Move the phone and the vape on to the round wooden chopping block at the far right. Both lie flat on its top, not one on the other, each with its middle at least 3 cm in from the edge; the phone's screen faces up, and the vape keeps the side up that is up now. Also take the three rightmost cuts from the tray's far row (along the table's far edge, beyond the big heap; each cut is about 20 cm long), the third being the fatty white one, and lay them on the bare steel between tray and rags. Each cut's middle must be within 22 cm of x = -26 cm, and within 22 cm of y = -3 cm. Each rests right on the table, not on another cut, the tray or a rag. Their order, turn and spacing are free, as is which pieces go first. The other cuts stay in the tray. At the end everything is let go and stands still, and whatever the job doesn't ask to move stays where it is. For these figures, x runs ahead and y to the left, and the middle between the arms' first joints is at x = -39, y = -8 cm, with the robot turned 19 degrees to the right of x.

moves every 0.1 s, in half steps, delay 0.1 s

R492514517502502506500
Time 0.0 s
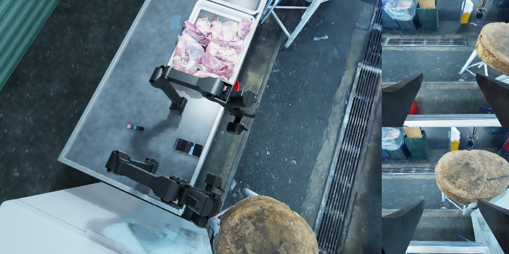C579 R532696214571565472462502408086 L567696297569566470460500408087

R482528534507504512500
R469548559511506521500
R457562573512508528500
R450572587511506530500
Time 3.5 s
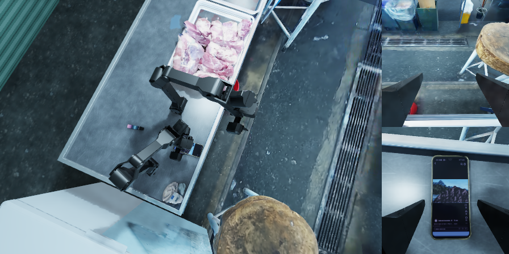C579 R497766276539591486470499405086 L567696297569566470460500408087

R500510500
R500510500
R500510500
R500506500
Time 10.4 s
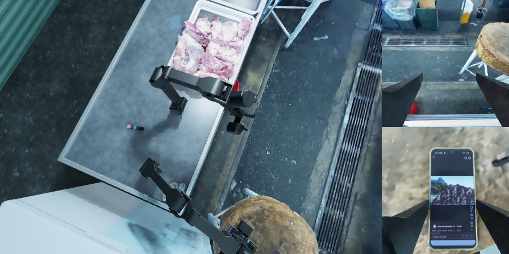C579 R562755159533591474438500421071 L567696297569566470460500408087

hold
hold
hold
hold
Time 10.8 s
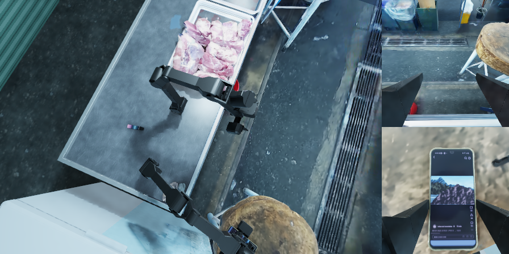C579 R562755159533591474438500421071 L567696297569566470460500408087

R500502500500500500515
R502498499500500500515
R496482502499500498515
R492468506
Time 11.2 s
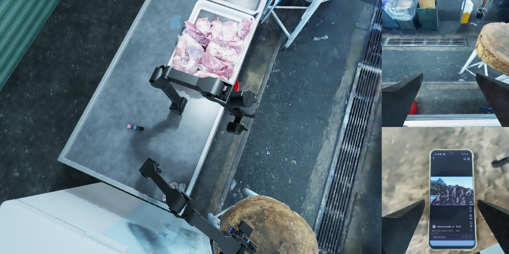C579 R562754159533591474438500421086 L567696297569566470460500408087

R480444519497498499500
R474426531497498497500
R454448570499490498500
R437480606500484500500
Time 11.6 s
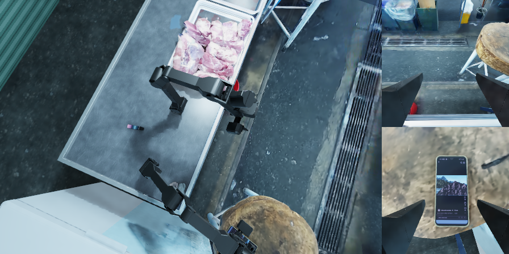C579 R557740166536589473440500420086 L567696297569566470460500408087

R428504627501480502500
R429506629501478502500
R426506627501474502500
R426506627501472502500
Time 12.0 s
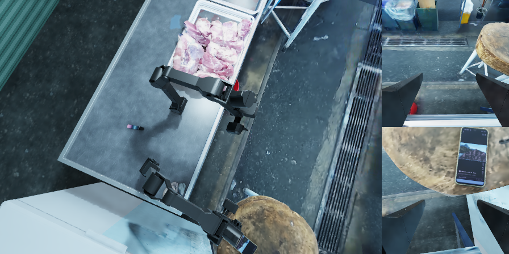C579 R543741192539590479453500412086 L567696297569566470460500408087

R426504627501470502500
R427504629501468502500
R427508629501464502500
R427508629501460502500
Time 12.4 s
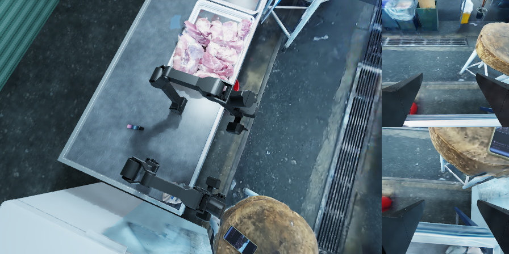C579 R528741218542590488474500403086 L567696297569566470460500408087

R426506627501454502500
R425506628501450502500
R427506629499442503500
R427506629499438503500
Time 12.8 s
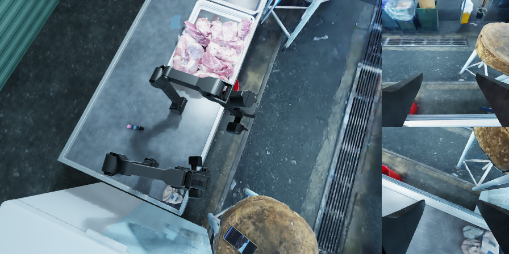C579 R514741244543590503509500400086 L567696297569566470460500408087

R428506627499430503500
R430508621499424503500
R435510613499422503500
R439510607501422502500
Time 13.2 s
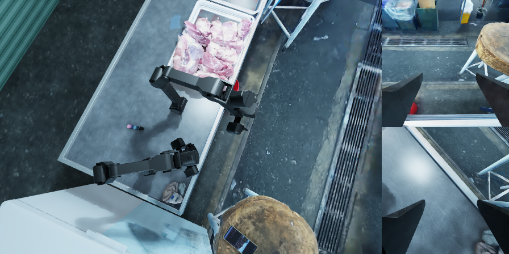C579 R500743269534591523557499418086 L567696297569566470460500408087

R440510598500422500500
R440510593500422500500
R437512586498422501500
R435512582498422501500
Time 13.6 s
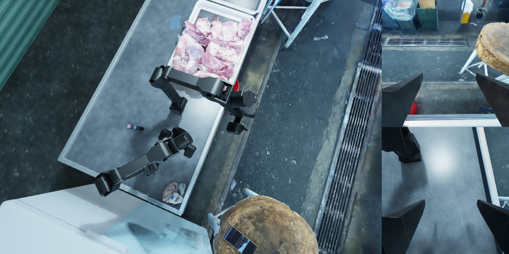C579 R488745288517591538591500460086 L567696297569566470460500408087

R428512575500422500500
R422512566501422502500
R413512557500422500500
R408512550500422500500
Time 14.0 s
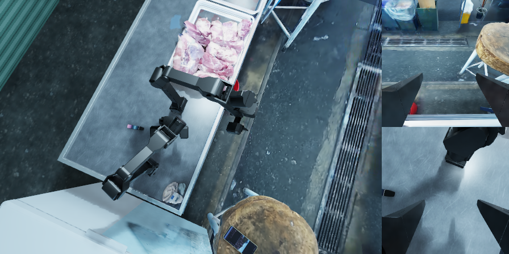C579 R472747301494591541599500514086 L567696297569566470460500408087

R400512541500420500500
R399510535500422500500
R395512524500422500500
R392512516498422501500
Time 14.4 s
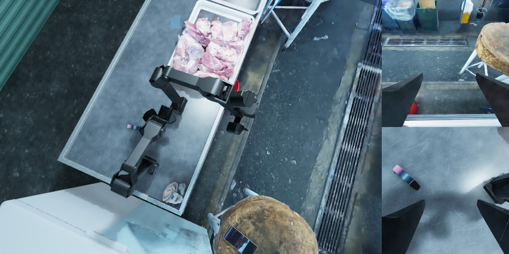C579 R452749308474591532578500563086 L567696297569566470460500408087

R390512504498422501500
R391512495500422500500
R400524486500430500500
R412534483500438500500
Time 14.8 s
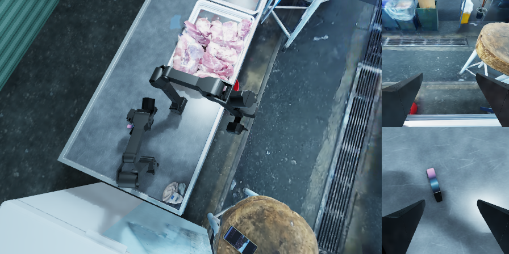C579 R430753308461591514534501594086 L567696297569566470460500408087

R451542488500464500500
R483542496500488500500
R501526497
R501510497
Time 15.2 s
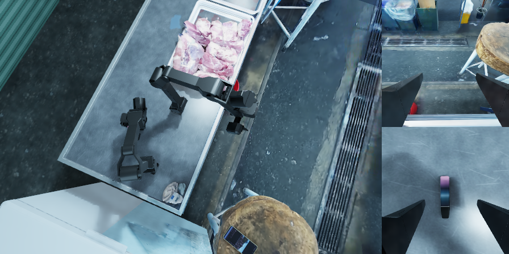C579 R424760306459591508519500598086 L567696297569566470460500408087

hold
hold
hold
R497508497498500501460
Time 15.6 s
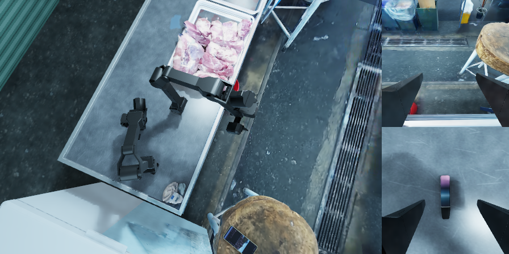C579 R424760306459591508519501598086 L567696297569566470460500408087

R493516494498498501460
R494520492498498501475
R495518493
R495516493500500500509
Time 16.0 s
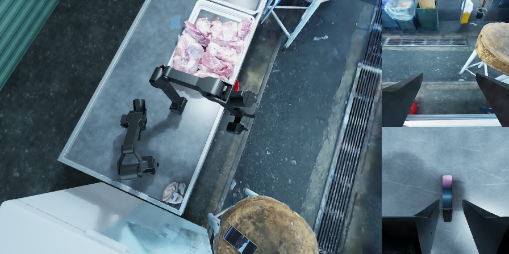C579 R423763305459591507519501598049 L567696297569566470460500408087

R498510494
R498510496
R499510498
R499512498
